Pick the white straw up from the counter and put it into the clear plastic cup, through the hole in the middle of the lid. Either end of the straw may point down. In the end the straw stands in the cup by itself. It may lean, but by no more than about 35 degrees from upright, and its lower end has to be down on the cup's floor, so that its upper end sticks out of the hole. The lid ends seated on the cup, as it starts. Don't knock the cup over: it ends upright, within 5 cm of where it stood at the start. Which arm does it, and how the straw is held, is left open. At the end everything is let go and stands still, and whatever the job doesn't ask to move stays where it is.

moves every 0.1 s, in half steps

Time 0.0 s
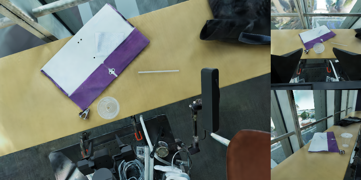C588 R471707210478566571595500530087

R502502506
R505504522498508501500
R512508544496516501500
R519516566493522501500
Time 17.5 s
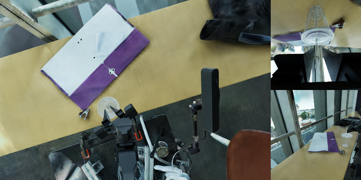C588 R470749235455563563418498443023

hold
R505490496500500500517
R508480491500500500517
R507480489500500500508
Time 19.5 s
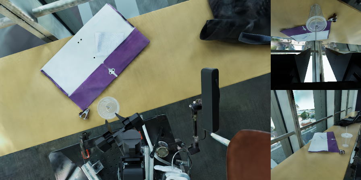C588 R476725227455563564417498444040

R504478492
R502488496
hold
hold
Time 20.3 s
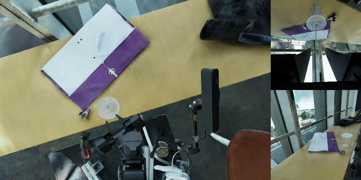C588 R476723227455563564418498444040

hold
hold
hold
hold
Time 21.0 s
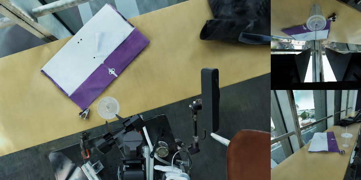C588 R476723227455563564418498443040

done
